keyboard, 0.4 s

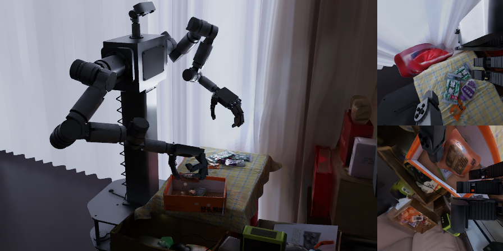R 1 764 1477, 0 97 -26, -100 2 9, 56, tips -58 -54 144, -83 -140 146, -36 -112 119, -6 -90 63. L 192 702 2026, -28 95 13, 93 30 -22, 99, tips -59 60 142, -82 170 130, -61 197 128, -11 105 32. Camera 897, 0 34 94, 100 0 0

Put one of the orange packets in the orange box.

R> a6 f25 s6 k5 e1 j1 x5
